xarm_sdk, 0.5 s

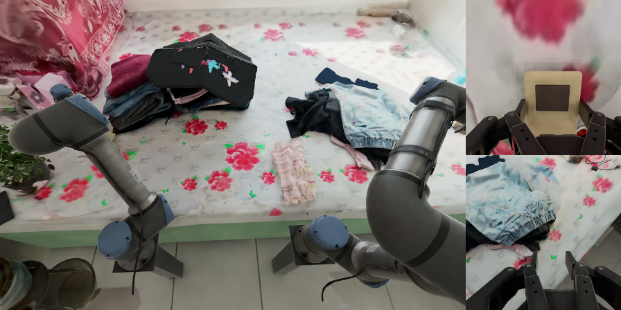R 297 -811 401, 31 -30 -90, -70 -72 0, 43. L 612 708 25, -1 0 -100, 94 -34 -1, 76. Camera -186 -26 992, 55 -2 -84, -4 -100 0
right.set_servo_cartesian([297.1, -811.1, 401.4, -179.9, -25.2, -44.4])
right.set_gripper_position(421)
left.set_servo_cartesian([612.2, 708.0, 24.6, -179.7, 0.4, 69.9])
left.set_gripper_position(733)

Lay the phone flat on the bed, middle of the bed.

right.set_servo_cartesian([297.0, -811.2, 401.4, -179.8, -25.2, -44.4])
right.set_gripper_position(420)
left.set_servo_cartesian([587.7, 705.0, 37.2, -179.8, 0.3, 65.4])
left.set_gripper_position(584)
